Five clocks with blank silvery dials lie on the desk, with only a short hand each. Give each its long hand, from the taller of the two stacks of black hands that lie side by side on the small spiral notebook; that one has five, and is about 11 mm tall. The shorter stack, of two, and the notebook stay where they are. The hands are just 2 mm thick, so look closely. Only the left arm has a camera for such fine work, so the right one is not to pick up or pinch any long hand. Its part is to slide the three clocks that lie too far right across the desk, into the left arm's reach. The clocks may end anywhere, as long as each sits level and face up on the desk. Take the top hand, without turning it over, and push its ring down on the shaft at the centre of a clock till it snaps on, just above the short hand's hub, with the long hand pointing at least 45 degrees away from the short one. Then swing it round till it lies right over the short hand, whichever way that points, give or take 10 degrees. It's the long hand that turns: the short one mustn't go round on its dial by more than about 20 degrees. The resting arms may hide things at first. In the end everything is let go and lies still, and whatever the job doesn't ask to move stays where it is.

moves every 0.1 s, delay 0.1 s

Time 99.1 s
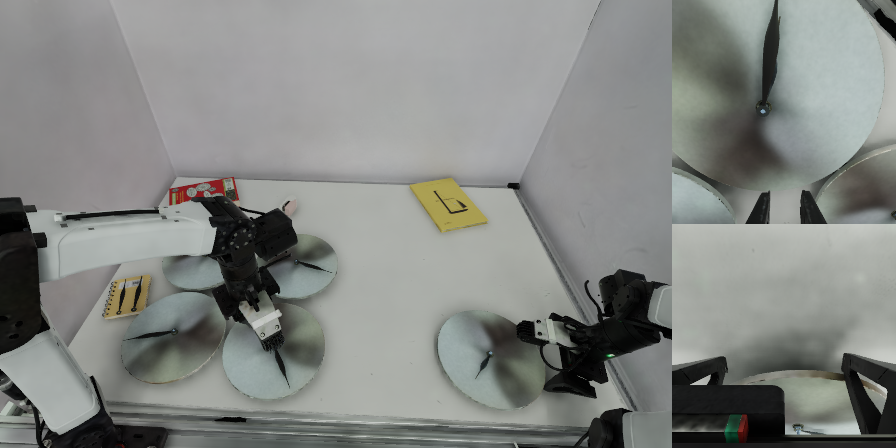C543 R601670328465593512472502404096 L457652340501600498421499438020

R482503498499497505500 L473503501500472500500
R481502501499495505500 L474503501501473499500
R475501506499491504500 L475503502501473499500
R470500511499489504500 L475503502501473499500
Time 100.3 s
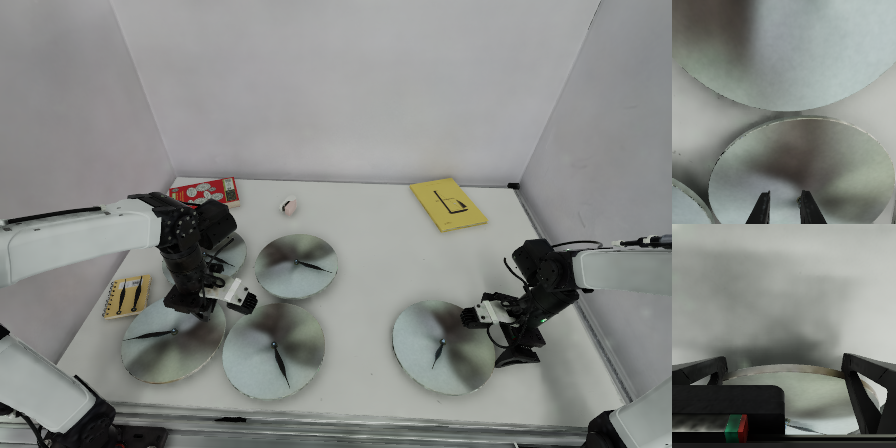C543 R574670341461592495511500401096 L433653343501600496484497401020

R465499510500485502500 L484505502503480499500
R468499508499486502500 L486505502503482499500
R464500506499482501500 L483505503503480499500
R464500503498480501500 L482505504502479499500
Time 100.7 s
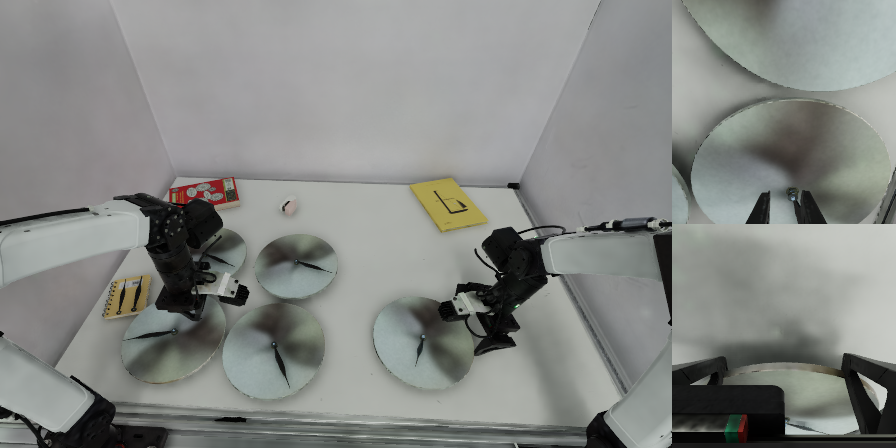C543 R566669345461592492522501402096 L429654344501600497499497400020

R458500504498476501500 L478506504502476499500
R456500502498473501500 L476506504502474499500
R460500497498474501500 L477506504503474499500
R462500494497474500500 L478506504503474499500
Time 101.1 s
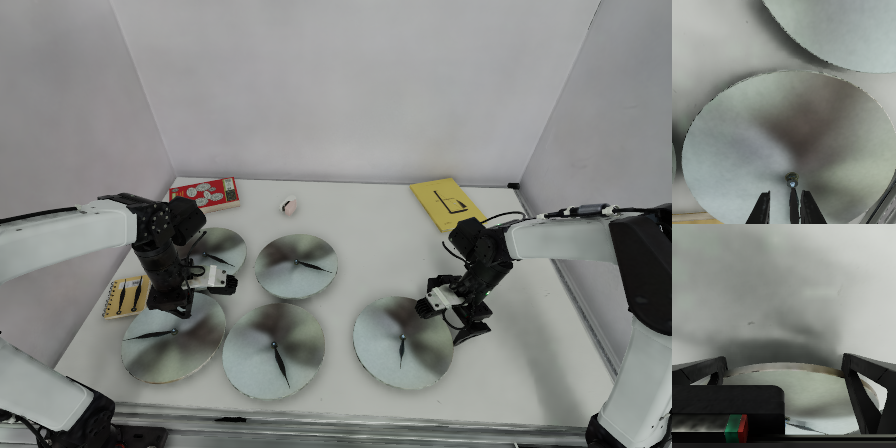C543 R552669350464592484544502410096 L421655346502600497523497403020

R467500491497476500500 L478506505503474500500
R470501489497477500500 L478507505502474500500
R476501487497480499500 L478506505502473500500
R480501487496482499500 L477507504502473500500
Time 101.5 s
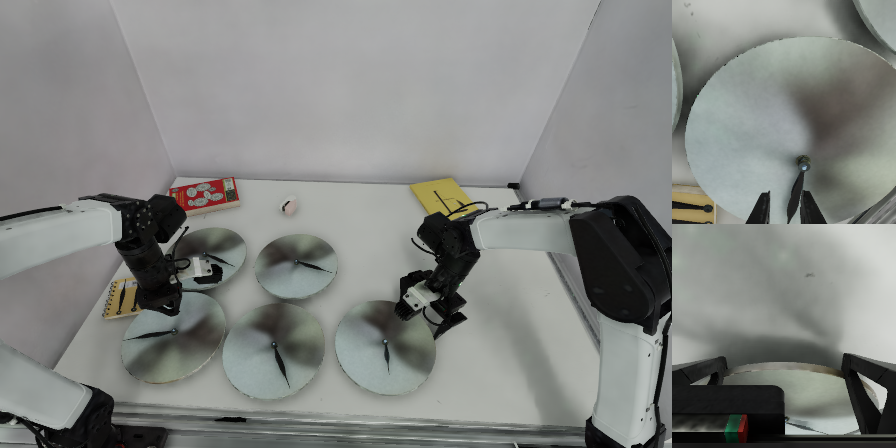C543 R541669351467592477561502421096 L414655348502600499546498411020

R485501487496485499500 L477507504502473500500
R488501488497487499500 L477508503502474500500
R494502487497491499500 L477507504502474500500
R497501488497493499500 L477508504502474500500
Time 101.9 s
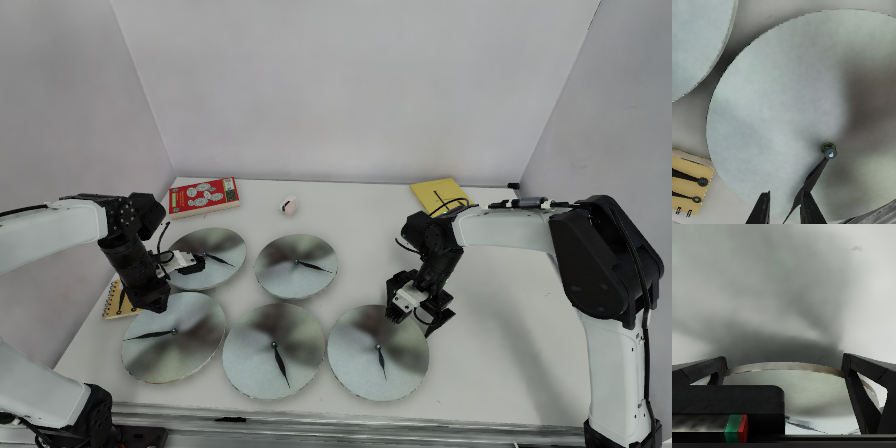C543 R537669350470592474569502428096 L407656349502600500566498425020

R499502488497495499500 L477508505502473500500
R500502489497496499500 L477508505501473500500
R499502490497496499500 L478509505501473500500
R499502490497496499500 L478509506501474501500
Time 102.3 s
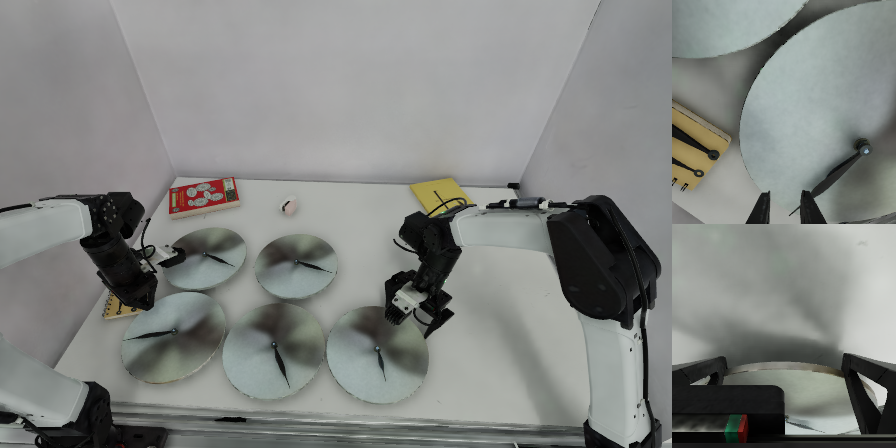C543 R537669350470592473570502429096 L399656350502600500583498444020

R499502491498497499500 L478507508502474501500
R500501493498498499500 L477506509502473501500
R500500496 L475505511502473501500
R501500498 L475503513503473501500
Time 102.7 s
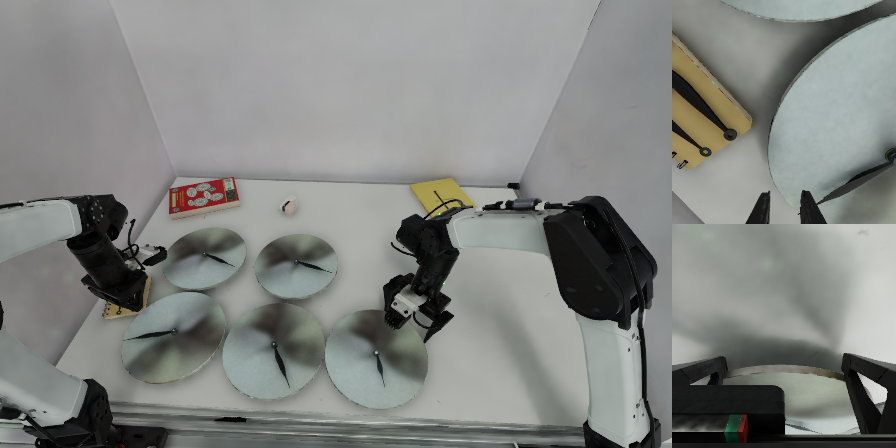C543 R537670348472591470572500431096 L393658350502600499594497466020

L475503515504473502500
L475503514504473502500
L475505513504474502500
L475506513504475502500
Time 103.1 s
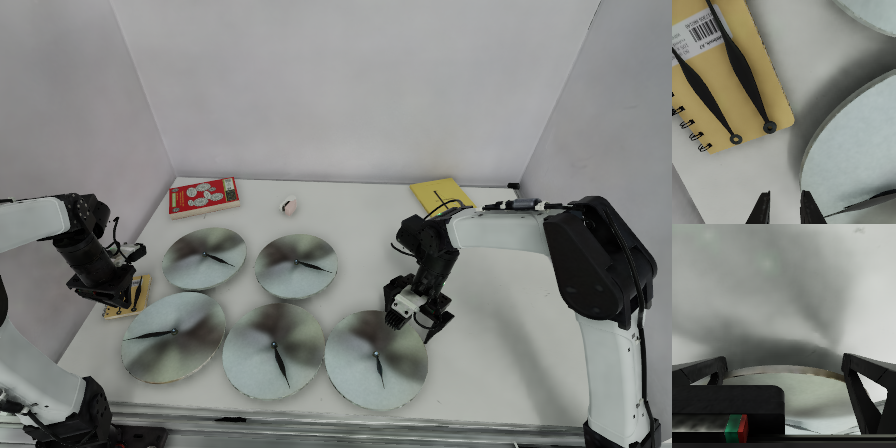C543 R537670348472591470572499431096 L386659352502600499599498490020

L479508513504478502500
L483509512504482503500
L487509512504486503500
L488510511504488503500
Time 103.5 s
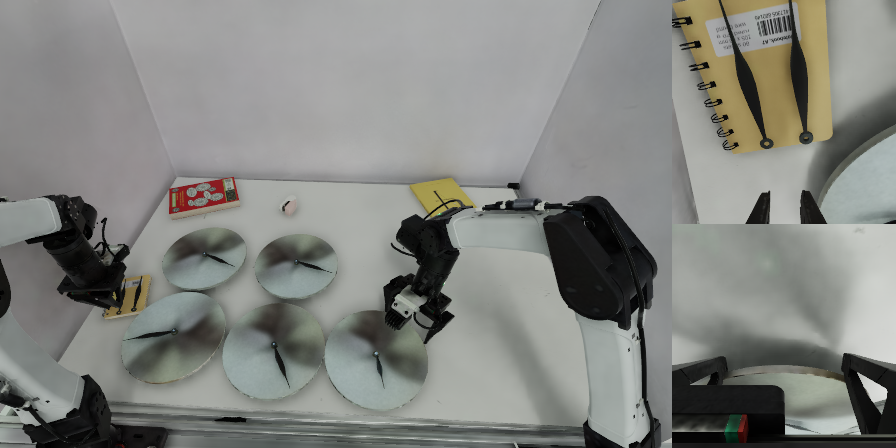C543 R537670348472591470572499431096 L381662353502600500600498507020

L489511509503490503500
L490513508503491503500
L493510506502493502500
L494511505502495502500
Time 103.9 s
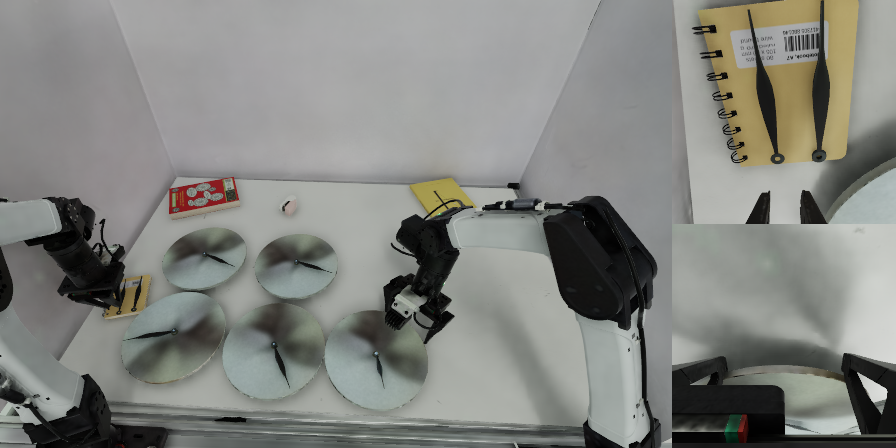C543 R537670348472591470572499431096 L379664355502600501599498513020

L495512503502496502500
L496512502502496502500
L497514501501497502500
L498515499501497502500
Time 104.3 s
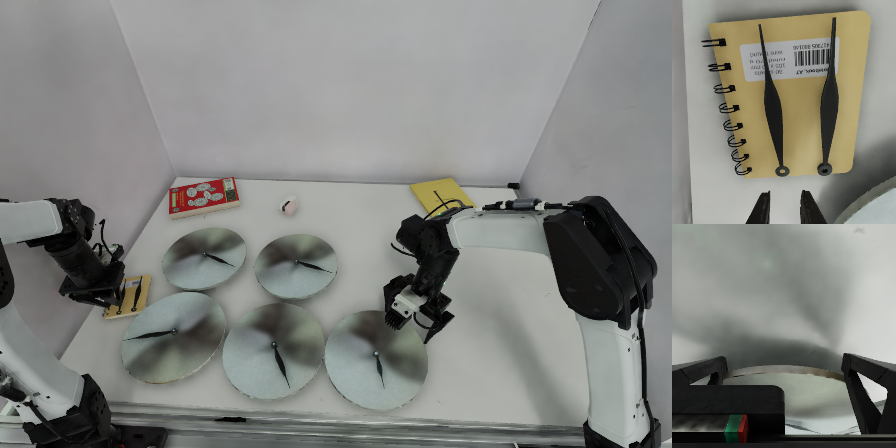C543 R537670348472591470572499431096 L378665356501600502599499515020

L498516498500497502500
L499513498500497502500
L498510498501497502500
L498508498501498502500
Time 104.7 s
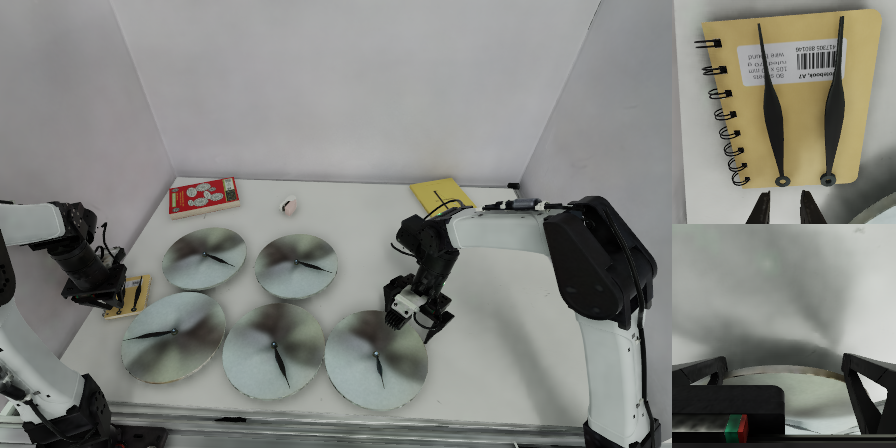C543 R537670347472591470572499431096 L378667356501600502599499515020

L499507497
L498506498
L498506498
L498505498
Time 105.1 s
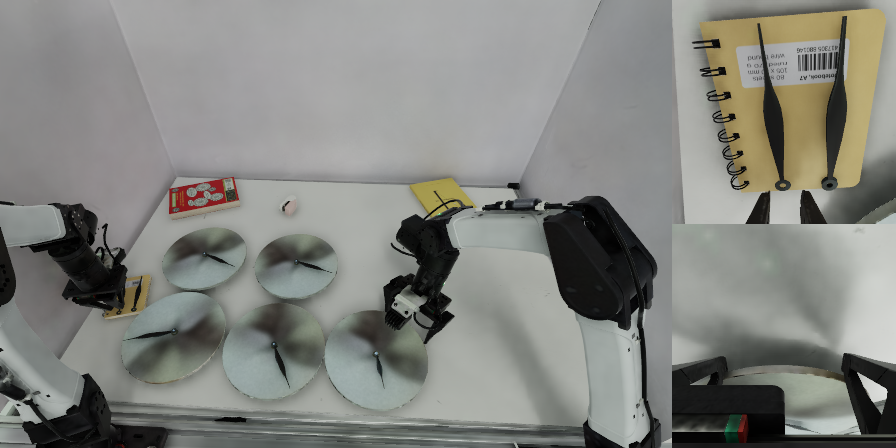C543 R537670347472591470572499431096 L379668356501600502599499515020

L498503499
L498501500
L498499501
L499499500
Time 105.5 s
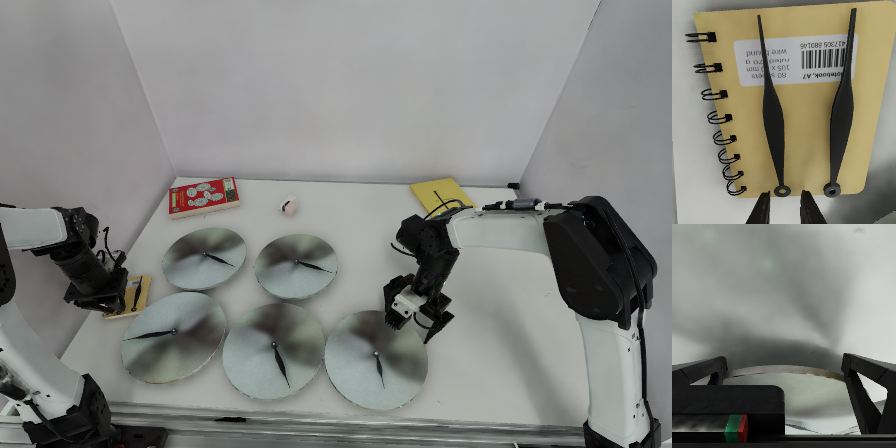C543 R537670347472591470572499431096 L379669355500600503599499517020

L499499500
hold
hold
hold
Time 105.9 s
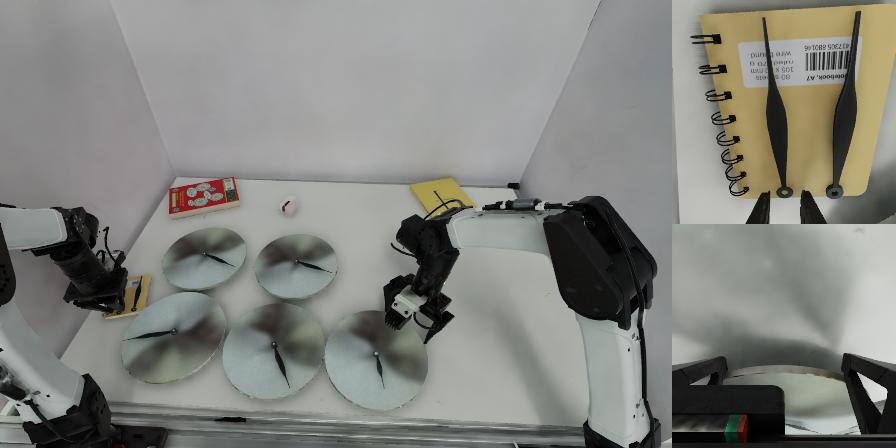C543 R537670347472591470572499431096 L378669355500600503599500517020

L501501499498499499500
L502506497495496499500
L502508496494495499500
L502508496494496499500
L502505498496498499500
L502501500
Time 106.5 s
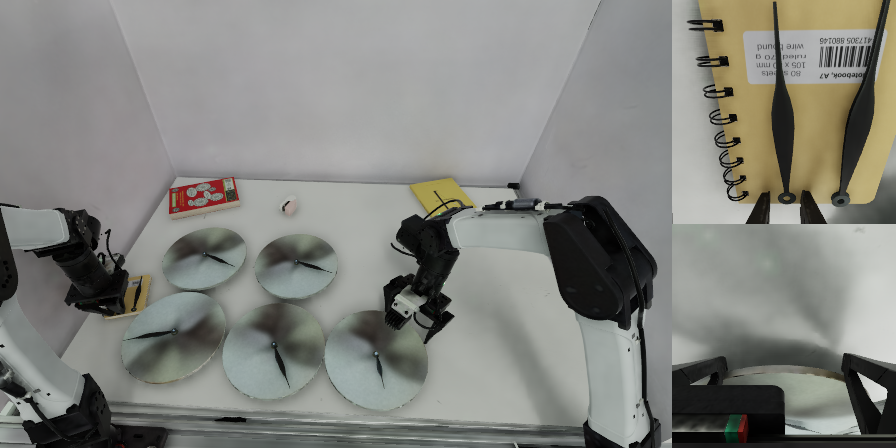C543 R537670347472591470572499431096 L378671355500600500598500521020

hold
hold
hold
hold
hold
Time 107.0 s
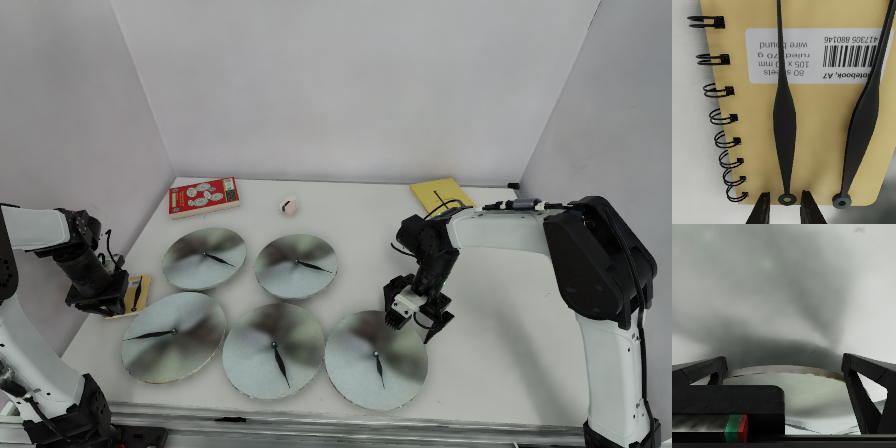C543 R537670347472591470572499431096 L378672354500600499598500522020

hold
hold
hold
hold
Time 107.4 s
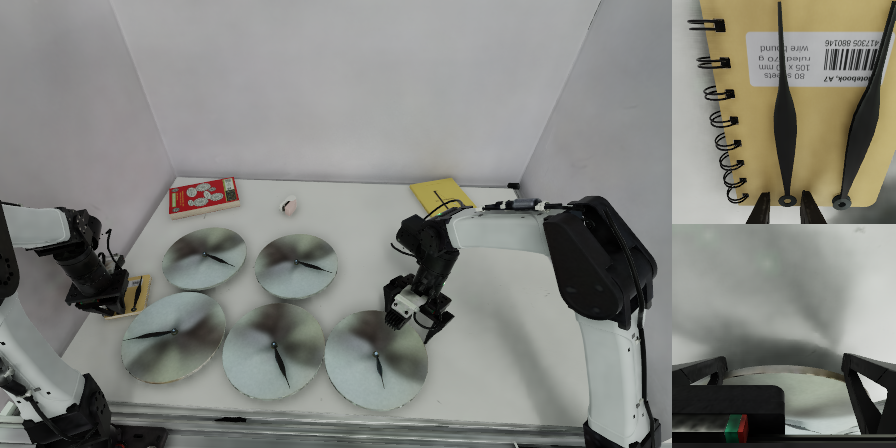C543 R537670347472591470572499431096 L378671355500600499598500522020

hold
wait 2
L500500500500500500481
L500500500500500500481
L500500500500500500491
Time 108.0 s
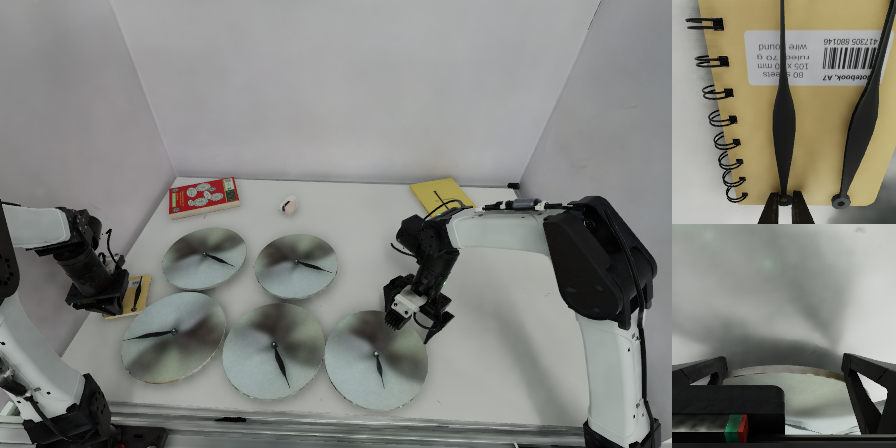C543 R537670347472591470572499431096 L378671355500600499598500522009

L500500500500500500493
L500500500500500500493
L500500500500500500493
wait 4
R505495504 L500495500
R509490508 L500490500
R511472510 L500476500
R511454511 L500463499
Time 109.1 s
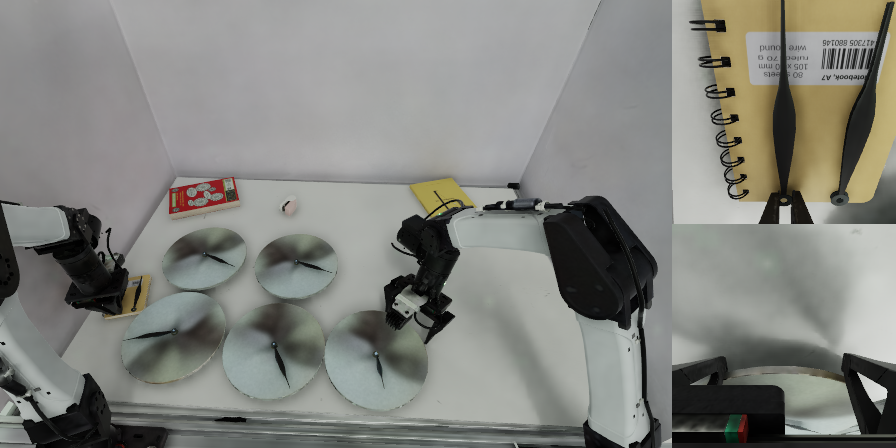C543 R538669348473591469572498430096 L378670355501600498598500522009

R517440511504509499500 L509455497501504500493
R526433506506518497500 L518451494502508500493
R543444498507537491500 L540465487501518499493
R556459495508552487500 L556480482499525499493
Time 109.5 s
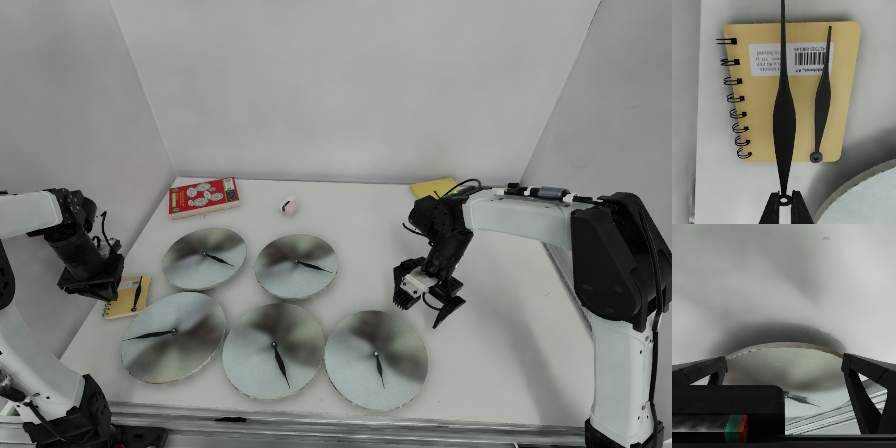C543 R543654351469592476562500421096 L382657356500600500599500516009

R564481493506564482500 L570494479498533499493
R564492500506570480500 L576503475497536499493
R562496507505572479500 L577508473498538499493
R563495509504573478500 L575509476499537499493
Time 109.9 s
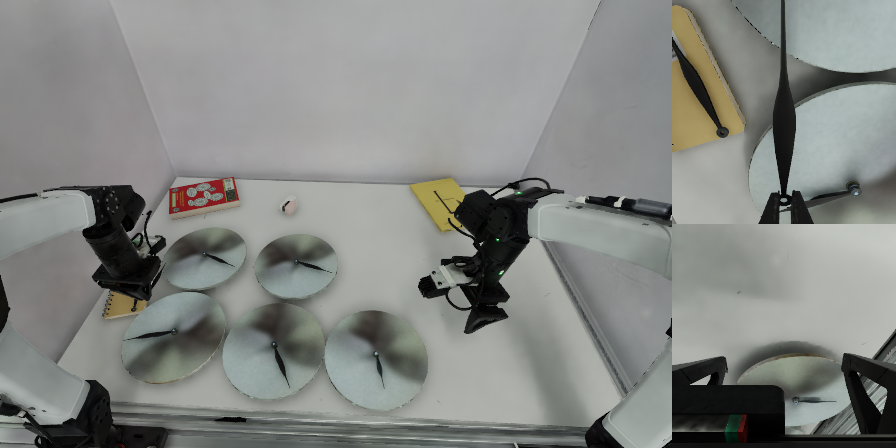C543 R562650345477597493505494400096 L406656352500600499598500479009

R559495509502568480500 L574507478501537499493
R556495506500563482500 L573505481501537499493
R546496502499551485500 L574504483502536499493
R539495499498541487500 L574505486502536499493
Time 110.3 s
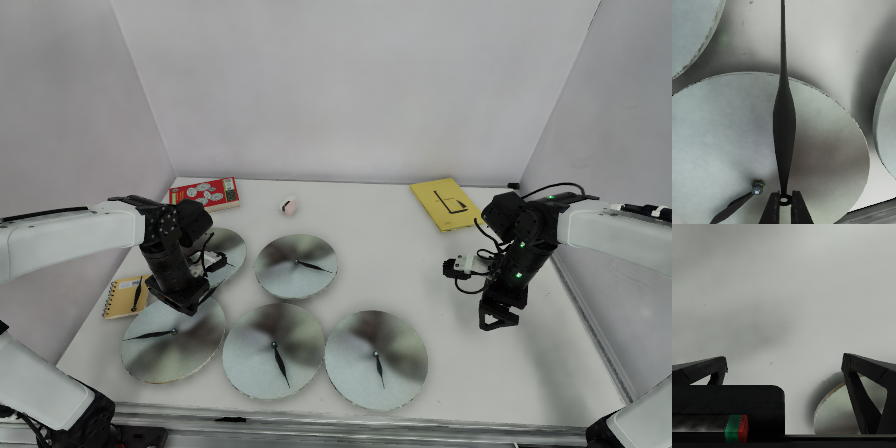C543 R578651347492600499446495416096 L430657344499600497581499441009

R526494499500526491500 L577503492503536498493
R517493500501515493500 L579501495503537497493
R511493502503508495500 L580500494503538496493
R508493502503504496500 L580500493503538497493
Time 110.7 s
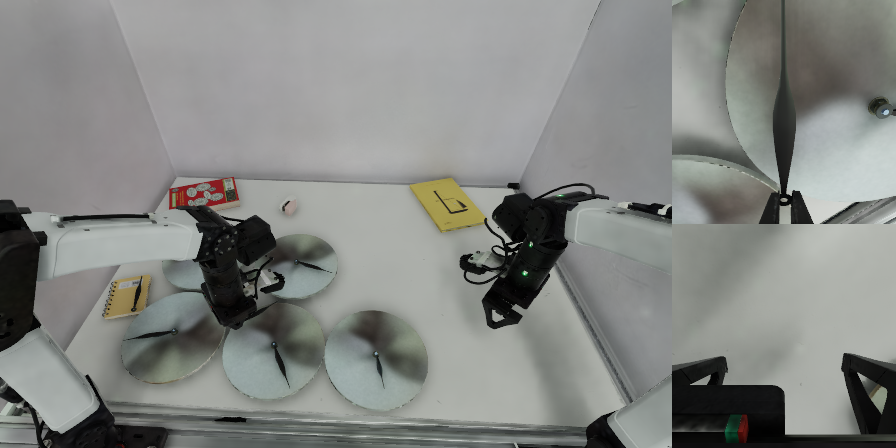C543 R582651346496600497429495429096 L455658340498600498553499415009

R508493503503502496500 L578501491502539497493
R507493503503501496500 L578501490502540498493
R506493503503501497500 L575501489501540499493
R504493504503501498500 L573501487501541500493
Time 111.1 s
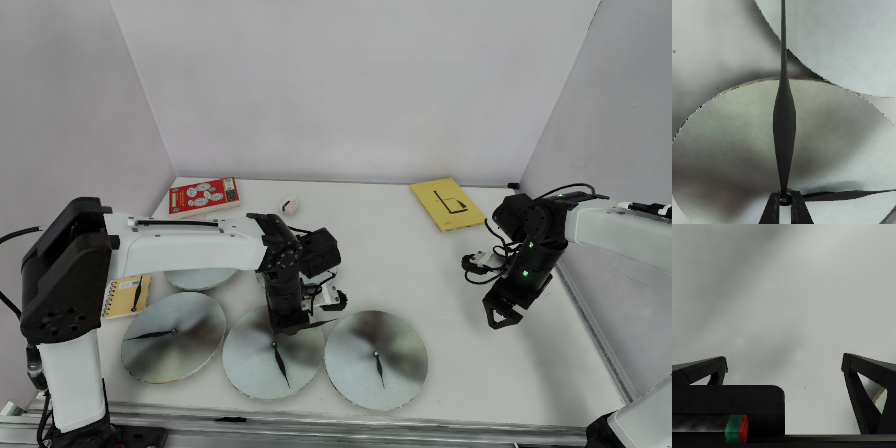C543 R583651345499600497428497431096 L483659337502600501517500401009

R502494504503500499500 L570501486500541501493
R501496503 L567501486500541501493
R500497503 L557501488500537502493
R499498503 L546501489500534503493
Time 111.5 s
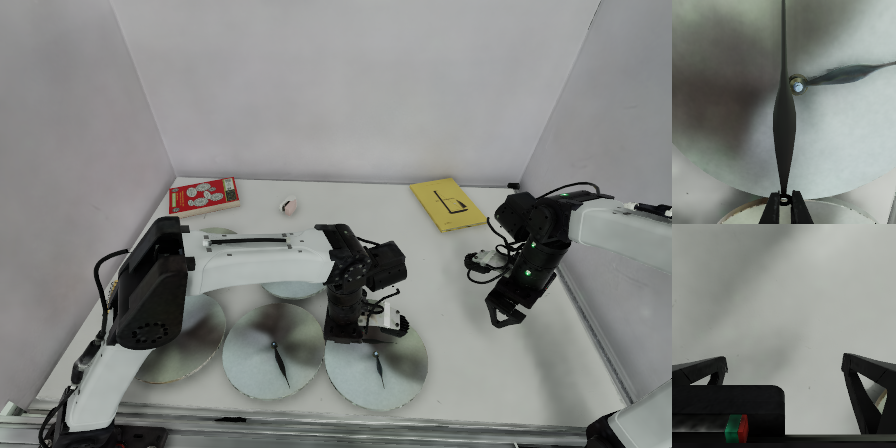C543 R584650346500600499428499431096 L509659334506600502479503402009

R499499503 L530501491499527504493
R499499503 L519500492499522505493
R499500502 L504501494499515505493
L496500496499510505493
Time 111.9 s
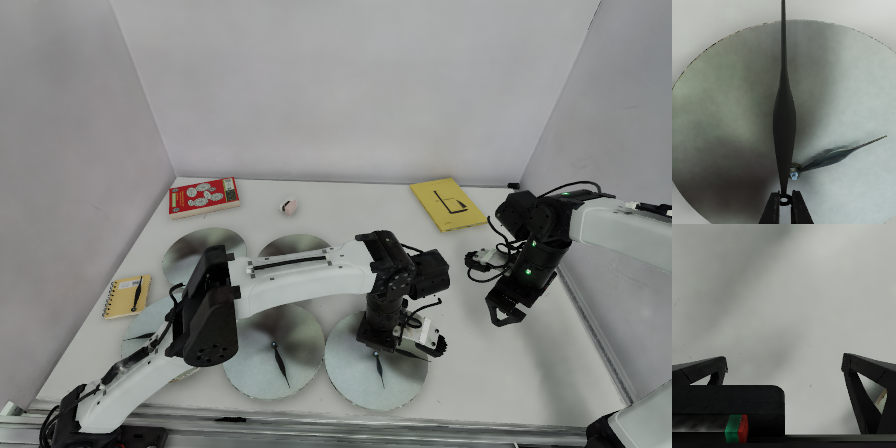C543 R584649346500600500428500431096 L521660332506600501459504409009

L490500497499506504493
L494499499499504502493
L497500500499503501493
L497500500500503501493
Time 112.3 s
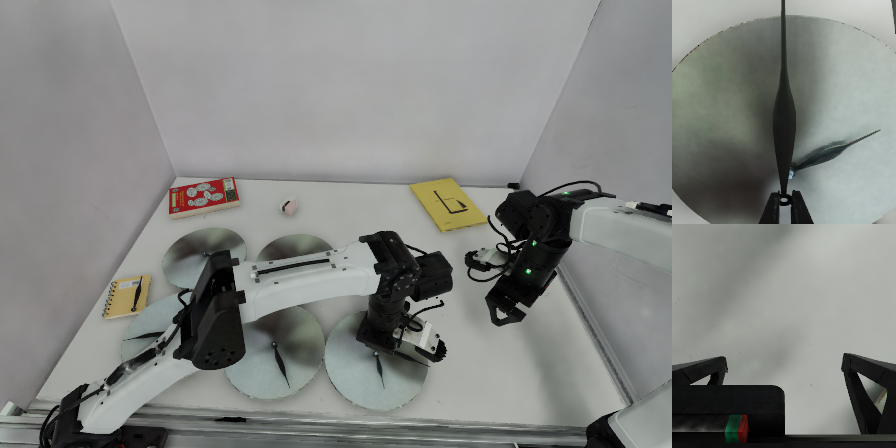C543 R584649346500600500428500431096 L519660332503600501456502410009

L497500500
hold
hold
hold
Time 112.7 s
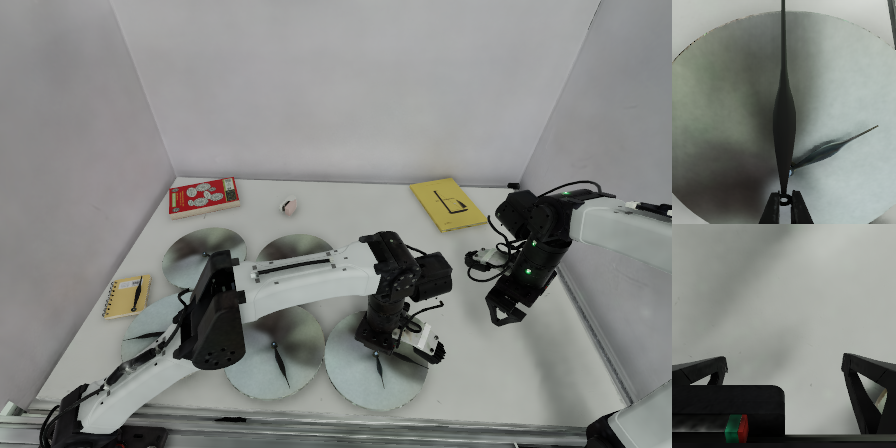C543 R584649346500600500428500431096 L519660331502600501454501411009

hold
L500497500
L501496500
L501496500
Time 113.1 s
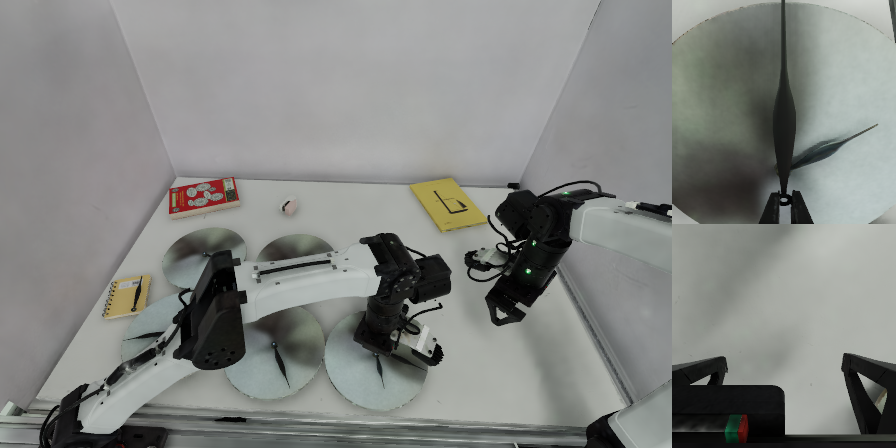C543 R584649346500600500428500431096 L518661331501600500454500411009

L501495500
L501496501
L501497501
L501499502
L500501502501500500493
L500502501
L501503501500500501493
L501505501
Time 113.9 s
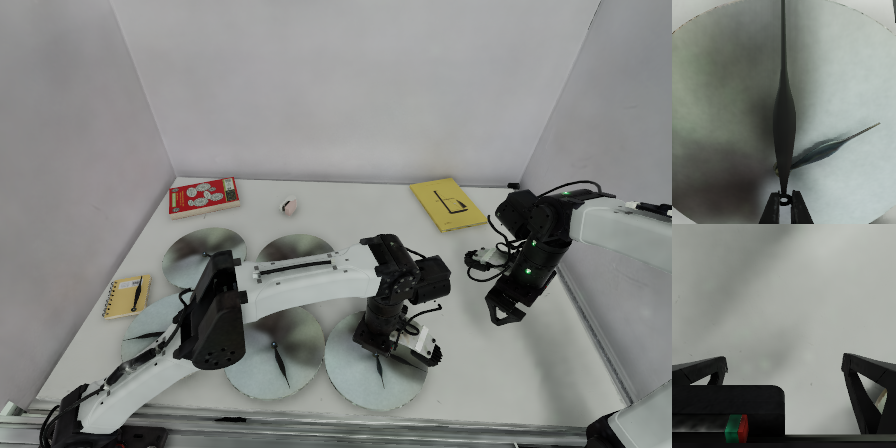C543 R584649347500600500428500431096 L517661331499600501454500411009

L502505501
L503508500
L502510500500500501493
L500512500
L501512500499500502493
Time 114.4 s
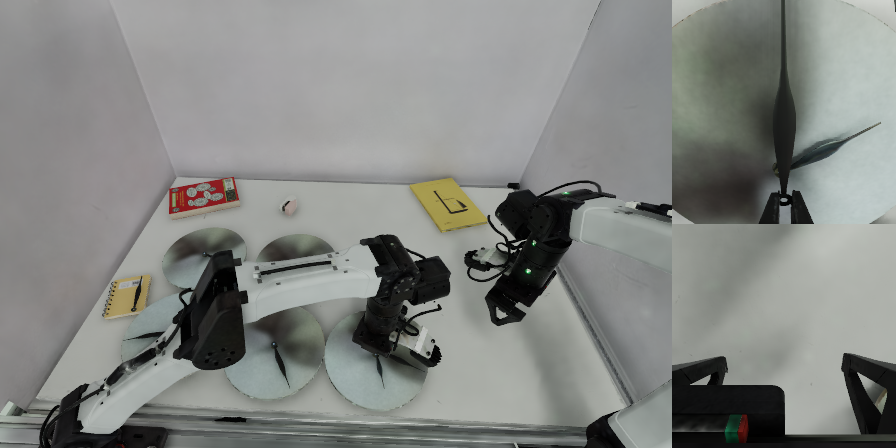C543 R584649347500600500428500431096 L517662331499600501454500411009

L500514500
L501514500499500502493
L501516499499500503493
L500521498498500503493
L499526498498500503493
L495536497497499506493
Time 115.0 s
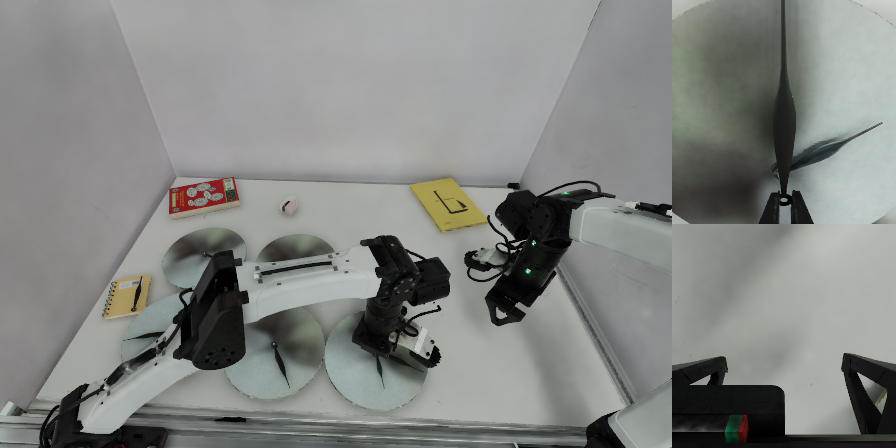C543 R584649347500600500428500431096 L517663331499600500454500411009

L492544496496500508493
L491546496495500509493
L488553494495500512493
L488549493495500511493
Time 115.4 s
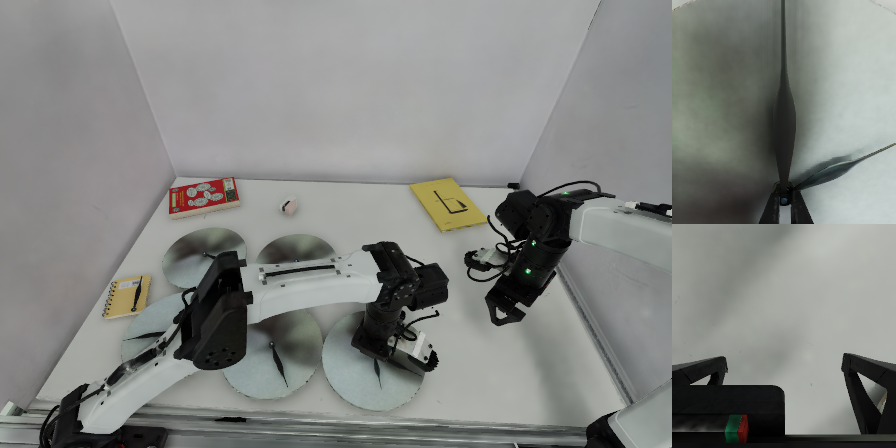C543 R584649347500600500428500431096 L516666331497600500454499411009

L489548493495500511493
L497523497497500504493
L505497500500500497493
L505498500
L505499500
L505500500
L505500500
L505500500
L505500500
L505500500
L505500500
L504500500
L503500499
L502500499
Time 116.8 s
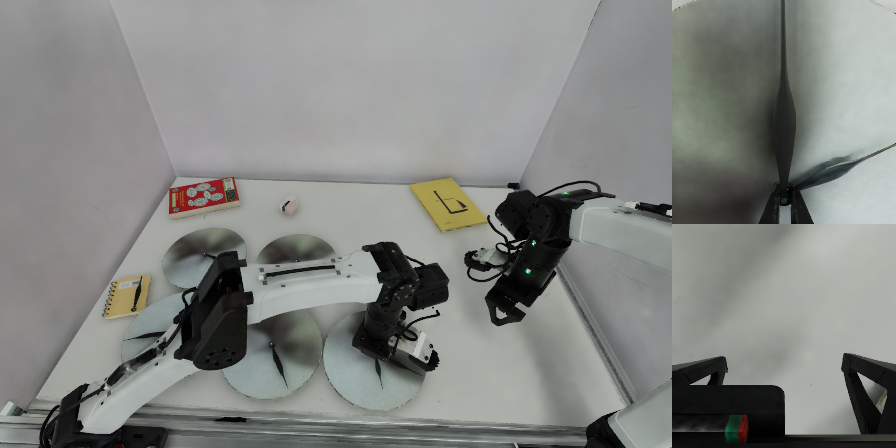C543 R584649347500600500428500431096 L517666331499600500454500411009

hold
hold
hold
hold
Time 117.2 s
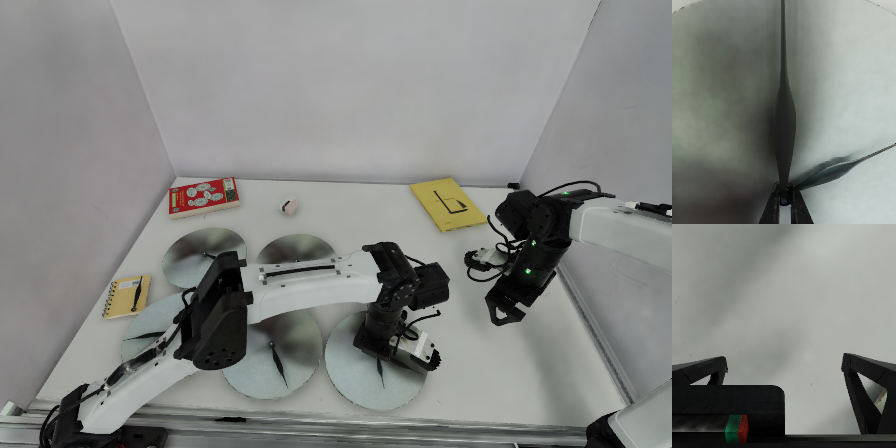C543 R584649347500600500428500431096 L518666331500600501454500411009

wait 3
L496508498498500503493
L494516497497500504493
L494516497497507504493
L494516497497515504493
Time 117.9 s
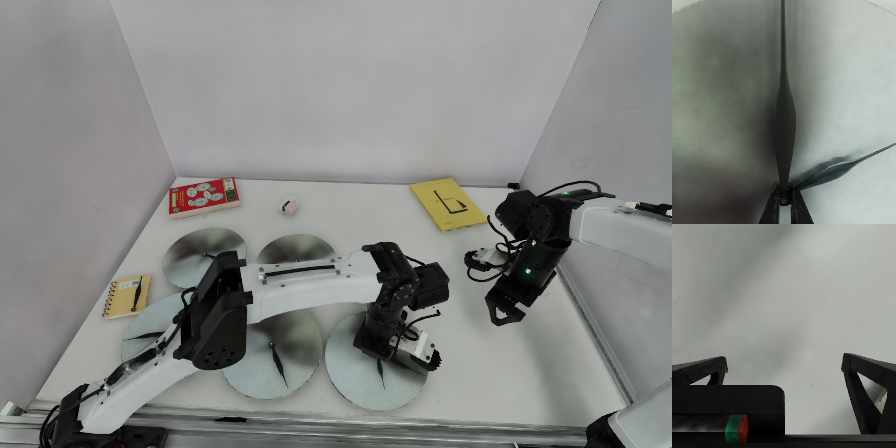C543 R584649347500600500428500431096 L518666331500600500453500412009

L494516497497527504493
L493516497496537504493
L493516497496547504493
L493516498496553505493
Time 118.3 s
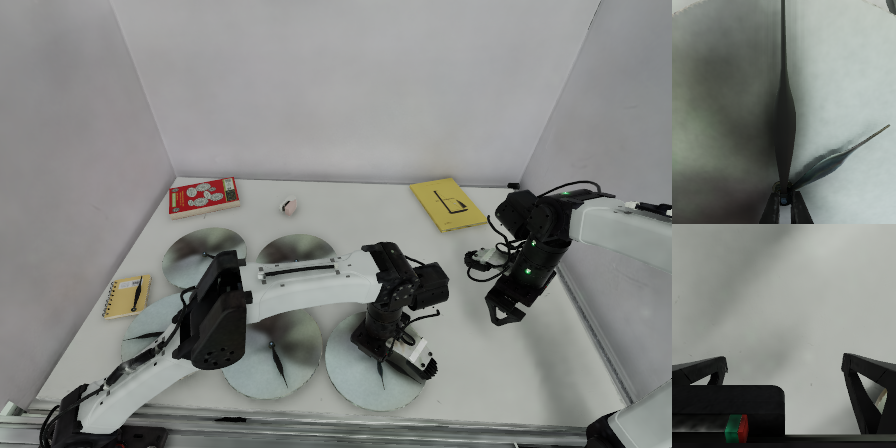C543 R584649347500600500428500431096 L518666331500600499430500428009

L493516498496554505493
L493515499497554505493
L494515500497546504493
L494516500498539505493
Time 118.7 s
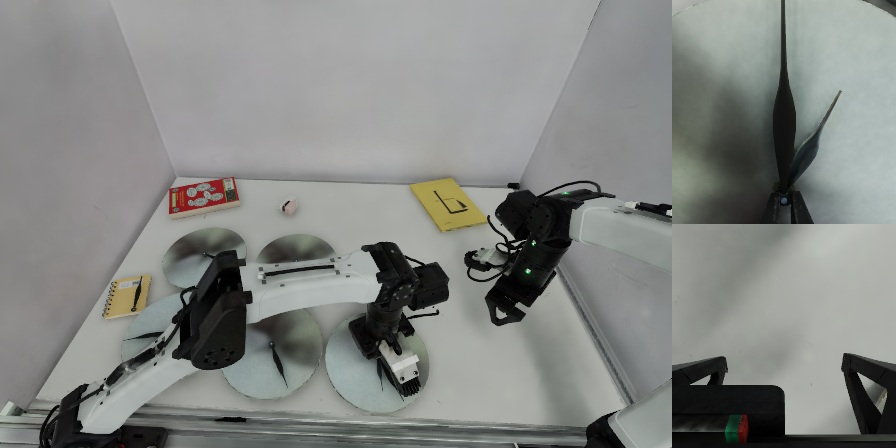C543 R584649347500600500428500431096 L519666331500600498405500470009

L494515501498526505493
L494516501498516505493
L496507502499509503493
L499499503500504501493
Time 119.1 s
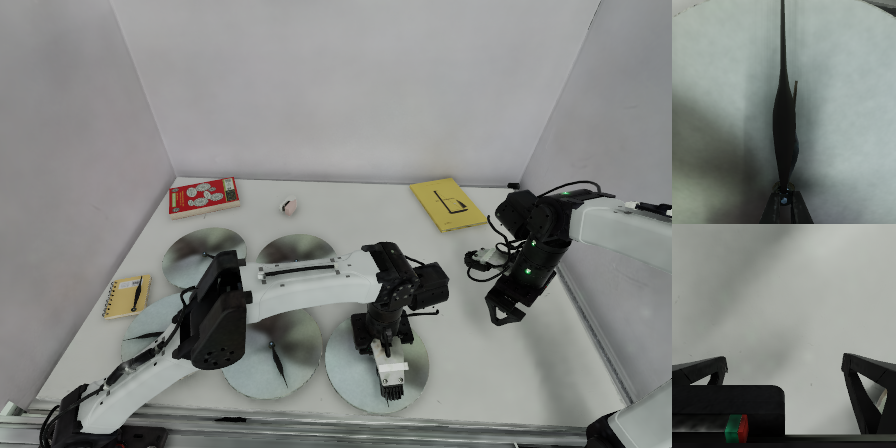C543 R584649347500600500428500431096 L519666331500600498400500490009

L499499503
L499499503
L499499503
L499500503
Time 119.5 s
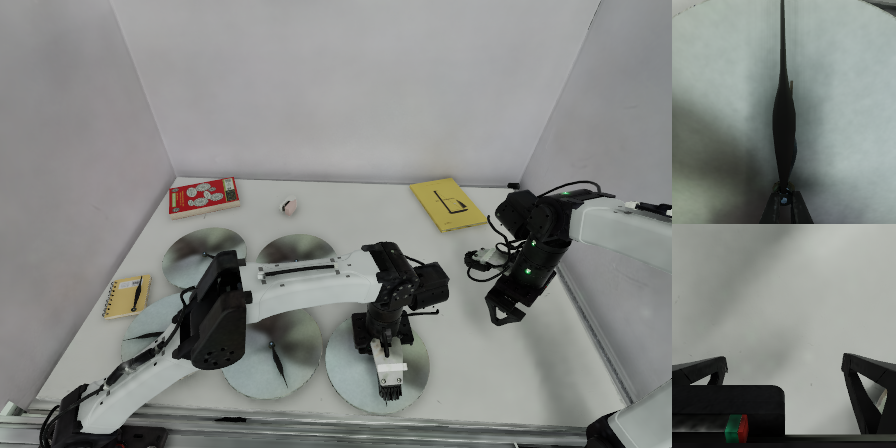C543 R584649347500600500428500431096 L519665331501600498400501492009

L498501503
L497501503
L496503503
L495506502500500503493
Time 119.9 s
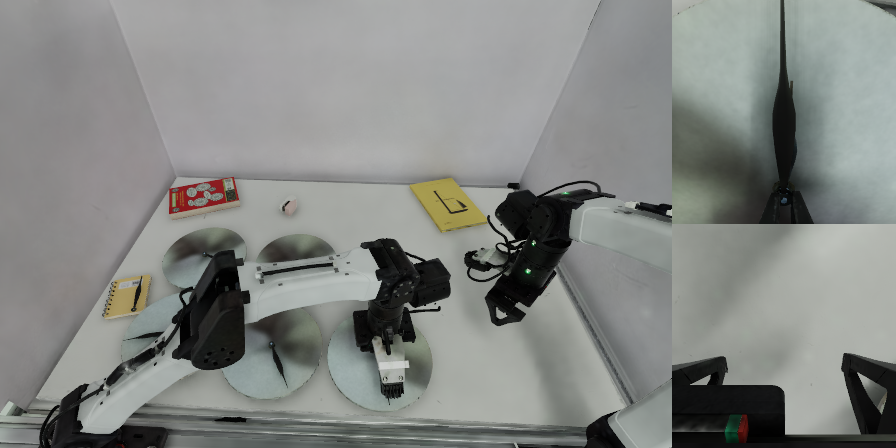C543 R584649347500600500428500431096 L520663331503600498400503492009

L494509502500500504493
L496508502500500503493
L497506503
L499501503
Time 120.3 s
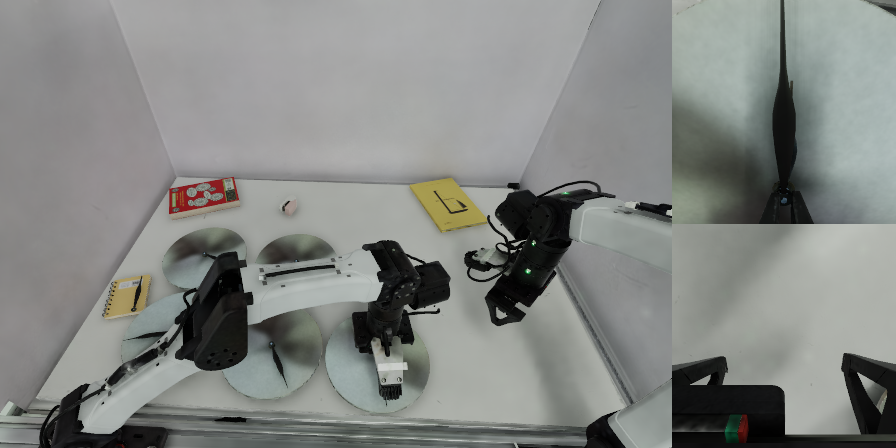C543 R584649347500600500428500431096 L519666331499600497400499493009

L500499503
L500499503
L500499503
L500498503501500500531
L500497502501500500531
L501493502501500500526
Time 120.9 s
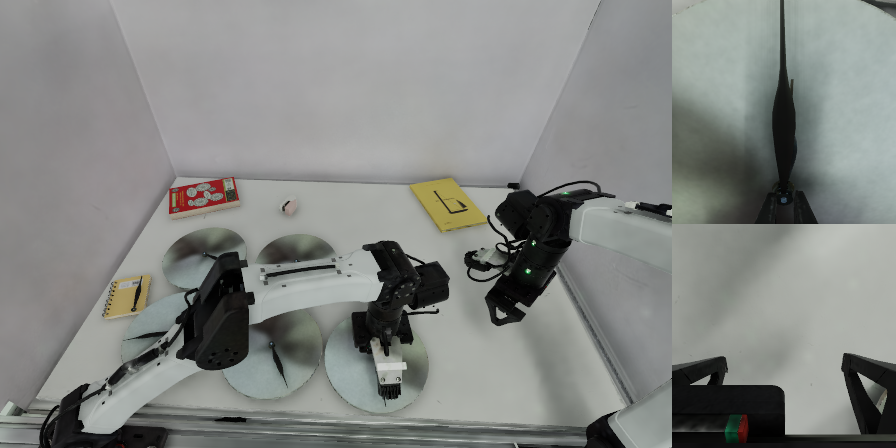C543 R584649347500600500428500431096 L519665331499600497400499492037

L500491500
L500486499
L498483497
L496472497500499500500
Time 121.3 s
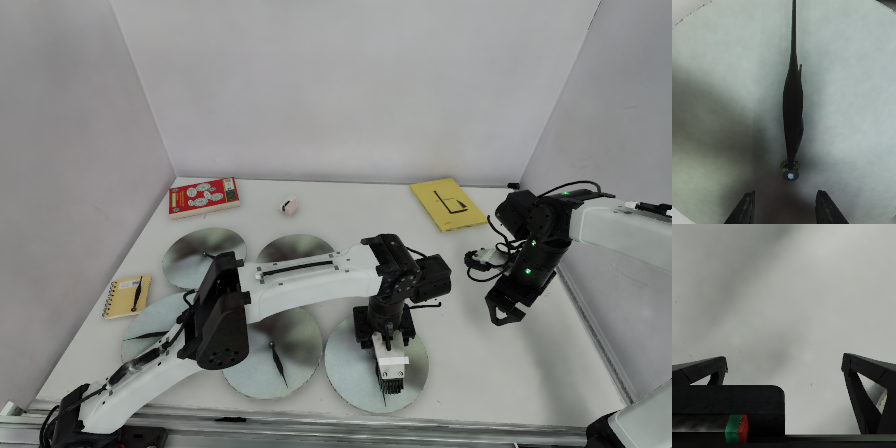C543 R584649347500600500428500431096 L520660332502600499400502492038

L494463496500499499500
L481465498499486502540
L472467501498474503540
L457480504497457505540
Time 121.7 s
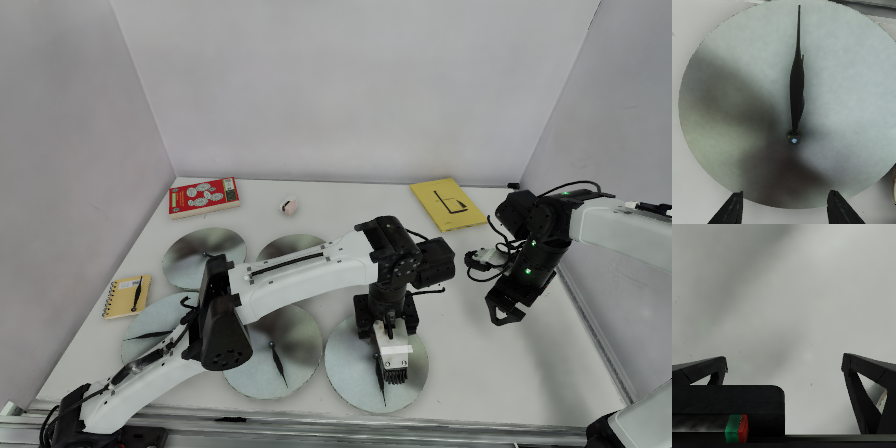C543 R584649347500600500428500431096 L518653333502600499401502486077

L449480508498445503519
L450478511502436498513
L458478514506431493500
L462486515507429493500
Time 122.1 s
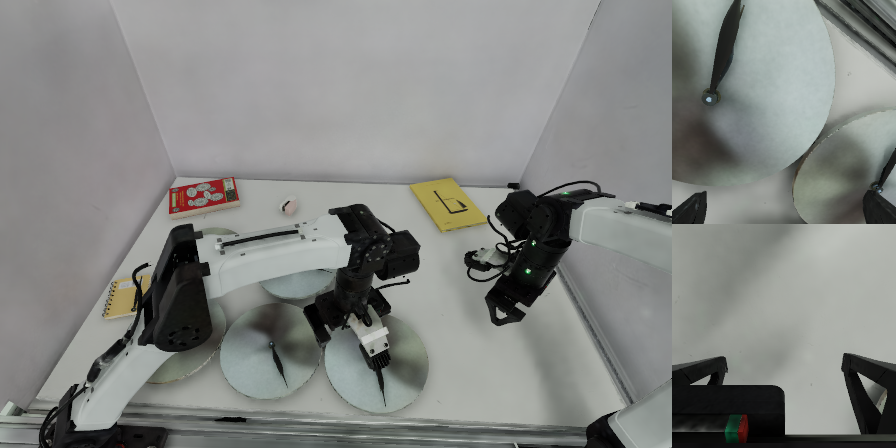C543 R584649347500600500428500431096 L497649335493600495422492438095

L464493515506429494500
L469497514506435495500
L472498512505441495500
L480501509505452495500
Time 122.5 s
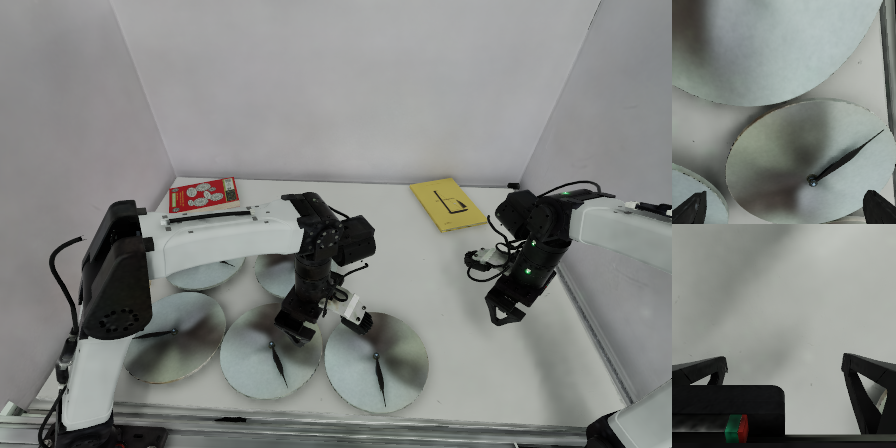C543 R584649347500600500428500431096 L483649338494600496472495404095

L485503507505461495500
L494502505504474495500
L500500503504483495500
L505496502503490495500
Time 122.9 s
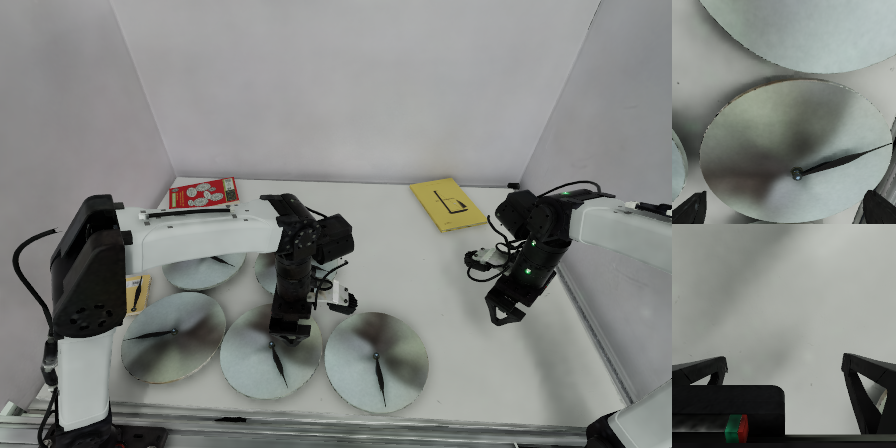C543 R584649347500600500428500431096 L478651339495600497501497400095

L505495501503494495500
L503494500503496496500
L503494500503497496500
L502494500502497496500
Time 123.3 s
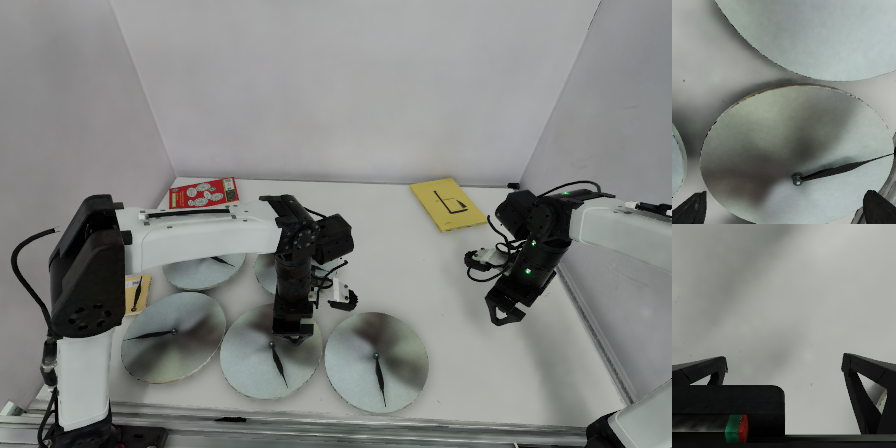C543 R584649347500600500428500431096 L479651340497600498505498400095

L502496500501499497500
L502499499
L501502499
L500503498
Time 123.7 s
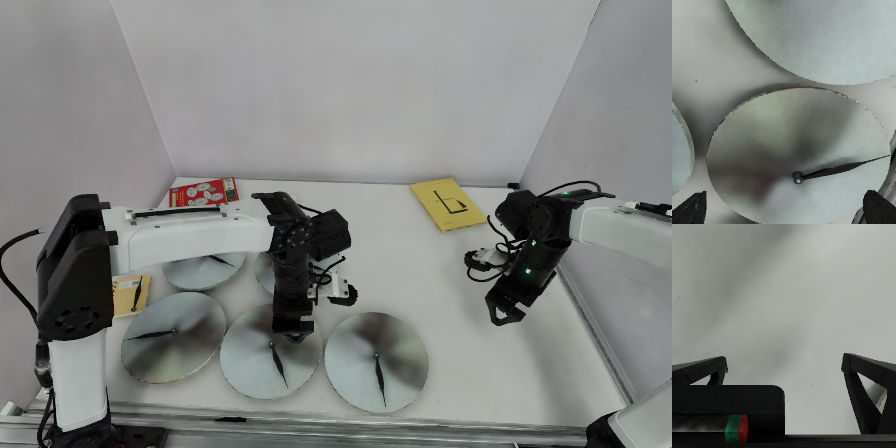C543 R584649347500600500428500431096 L479650340500600500506500400095

L500503498
L500502498
hold
hold
